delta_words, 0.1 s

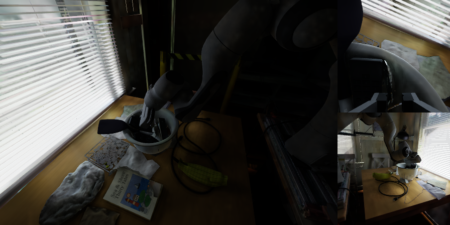R -125 438 520, -54 81 23, 4 -24 97, 15. Camera 607, 1 63 77, 100 -1 0

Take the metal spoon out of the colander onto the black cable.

R left 5 down 7 away 1 tipaway 0 open 1
